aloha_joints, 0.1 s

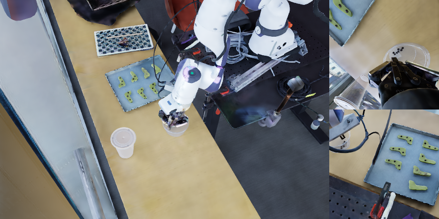R joints 25 51 -10 -120 -33 182 -5, 539 164 24, 21 -4 -98, -81 55 -20, 6. Camera 849 869 1241, -22 -54 -82, -93 38 0
[0.434, 0.884, -0.183, -2.103, -0.568, 3.181, -0.081, 0.06]

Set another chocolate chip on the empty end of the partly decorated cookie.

[0.321, 0.663, -0.127, -2.247, -0.601, 3.088, -0.144, 0.00]
